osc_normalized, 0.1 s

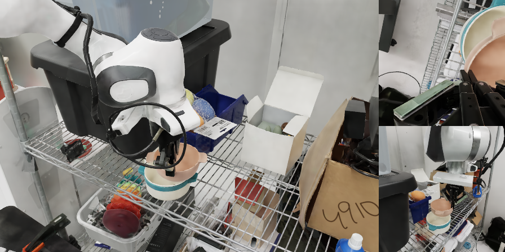R 577 13 120, 5 1 -100, 92 38 5, 3. Camera 84 -394 672, 68 48 -55, 58 -81 0

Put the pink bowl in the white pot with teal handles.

[0.004, 0.019, -0.001, 0.000, 0.000, 0.000, 1.00]
